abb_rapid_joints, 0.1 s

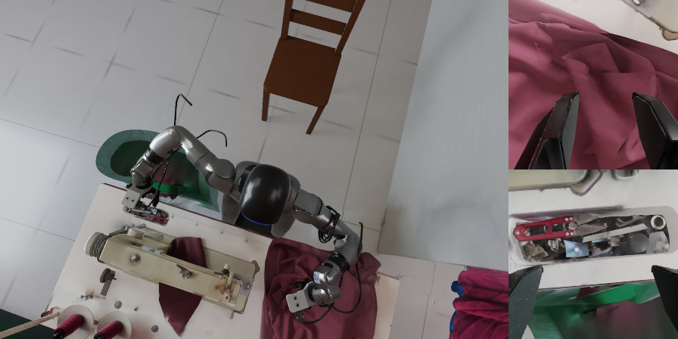R joints 50 -73 -34 4 69 28 28, 130 -416 54, 51 -2 -86, -8 -100 -2, 80. L joints -34 71 -3 -23 -12 71 -73, 269 193 113, 29 -43 -86, -82 -57 1, 40. Camera 146 16 1201, -22 -7 -97, -30 95 0
T_ROB_R: MoveAbsJ [50.0,-72.9,-34.0,3.9,69.4,28.0,27.6], vmax, fine, tool0;
T_ROB_R: g_MoveTo 79.8;
T_ROB_L: MoveAbsJ [-33.8,70.8,-2.7,-22.9,-11.7,70.5,-72.5], vmax, fine, tool0;
T_ROB_L: g_MoveTo 39.9;

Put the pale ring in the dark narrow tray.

T_ROB_R: MoveAbsJ [50.6,-73.1,-34.8,4.0,69.2,27.9,28.6], vmax, fine, tool0;
T_ROB_R: g_MoveTo 80.2;
T_ROB_L: g_MoveTo 40.4;
